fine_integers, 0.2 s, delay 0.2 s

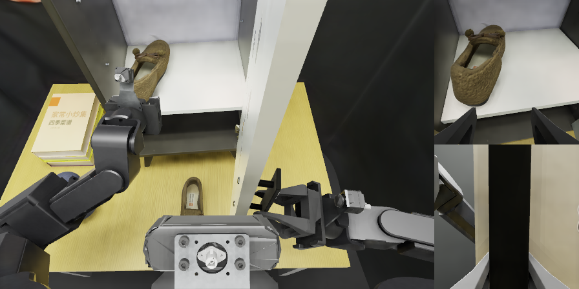R 191 -76 491, 12 93 34, 99 -13 0, 30. L 450 157 443, 91 -7 -40, -8 -100 0, 51. Camera 61 -1 886, 52 -1 -85, -1 -100 1
19094,-7604,49106,-10242,-9034,-14672,3015,45030,15661,44267,25926,-958,16932,5149

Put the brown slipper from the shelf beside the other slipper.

19226,-7590,48933,-10285,-8964,-14725,0,45877,14036,45222,25971,-1085,16611,5118
